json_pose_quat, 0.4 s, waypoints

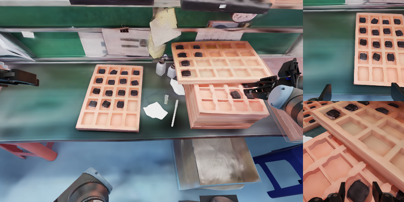R 491 -466 246, 50 52 -69, 73 -68 0, 45. L 378 371 428, 49 0 -87, 1 -100 0, 88. Camera 83 1 774, 54 -3 -84, -3 -100 2
{"right": {"position": [0.491, -0.466, 0.246], "rotation": [0.154, -0.844, -0.366, -0.361], "gripper": 0.045}, "left": {"position": [0.378, 0.371, 0.428], "rotation": [0.000, -0.968, -0.003, -0.251], "gripper": 0.088}}

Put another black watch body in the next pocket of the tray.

{"right": {"position": [0.510, -0.450, 0.180], "rotation": [0.154, -0.845, -0.366, -0.359], "gripper": 0.046}}
